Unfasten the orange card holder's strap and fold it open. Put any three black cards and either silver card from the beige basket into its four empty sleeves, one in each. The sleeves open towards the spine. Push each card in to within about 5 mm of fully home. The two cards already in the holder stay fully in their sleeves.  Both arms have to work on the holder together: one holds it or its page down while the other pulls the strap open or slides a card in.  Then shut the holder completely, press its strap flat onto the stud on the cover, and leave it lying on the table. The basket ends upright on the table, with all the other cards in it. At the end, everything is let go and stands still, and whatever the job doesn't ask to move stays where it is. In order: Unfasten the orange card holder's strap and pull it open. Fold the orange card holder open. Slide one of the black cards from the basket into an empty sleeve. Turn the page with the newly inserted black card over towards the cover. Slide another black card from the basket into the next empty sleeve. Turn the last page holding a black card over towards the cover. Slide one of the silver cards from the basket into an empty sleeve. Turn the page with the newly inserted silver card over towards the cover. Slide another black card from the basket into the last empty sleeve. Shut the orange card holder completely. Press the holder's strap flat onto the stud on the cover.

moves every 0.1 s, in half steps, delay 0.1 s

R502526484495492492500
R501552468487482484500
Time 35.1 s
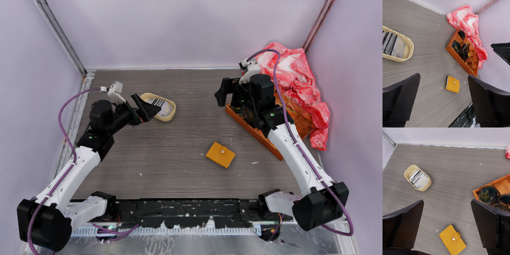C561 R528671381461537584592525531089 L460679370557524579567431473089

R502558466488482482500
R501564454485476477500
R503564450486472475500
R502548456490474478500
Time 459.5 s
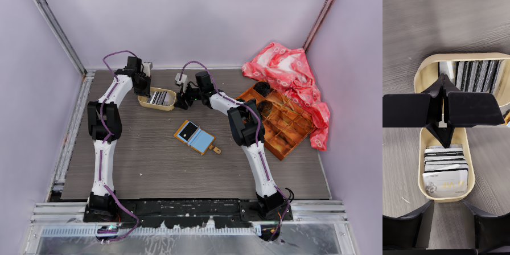C561 R475732416411538525528502596050 L442737428524585546596484479000

L493512500
L492510498
L492510498
L493510500
L493510500
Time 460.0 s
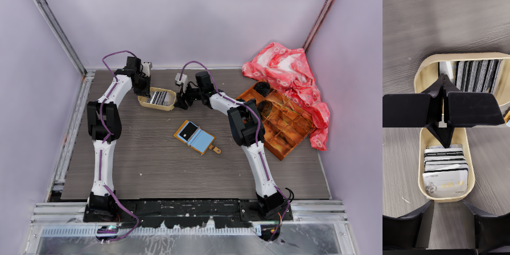C561 R475732416411538525528502596050 L442737428525585546596483479000

L493510500
L493510500
L490510499
L488510500
L486510500
L484510501
L482510502
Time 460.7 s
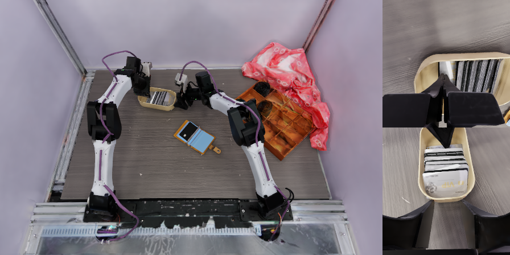C561 R475732416411538525528502596050 L442737428526585546596483478000

L479510501
L481510503499496506500
L479512501499496506500
L482510502499496506500
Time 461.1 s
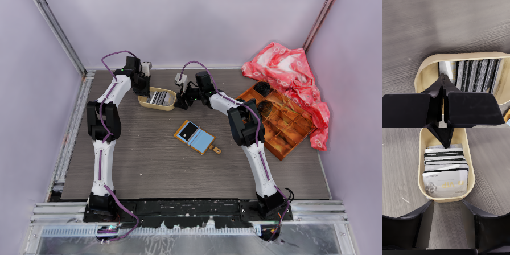C561 R475732416411538525528502596050 L442737428526585546596482478000

L482510502498496504500
L482510502499496506500
L484510501499496506500
L484510501499496506500
L484510501
L484510501
L486510500
L487510499
L493510497
L497510495
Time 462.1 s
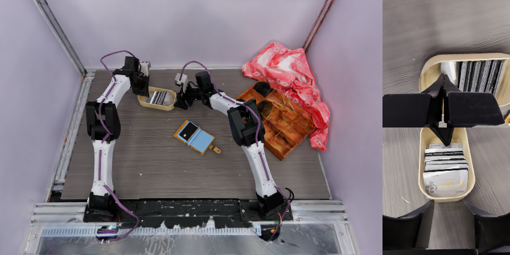C561 R475732416411538525528502596050 L440737428525585547596483479000

L497508495
L500508496
L500508496
L501508494
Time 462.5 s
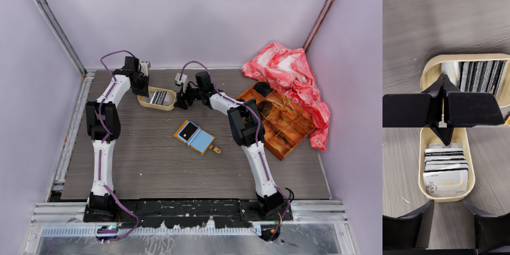C561 R475732416411538525528502596050 L440737429524585547597484479000

L501508494
L501508494
L501508494
L501508494
L501508494
L501502494
L501498497
L501492497
L501486497
L501482497
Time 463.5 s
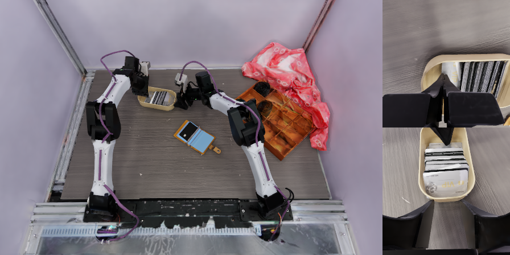C561 R475732416411538525528502596050 L440737429523585547597485480000

L501478497
L502478496497500492509
L507478496496502486509
L511478495497502481516
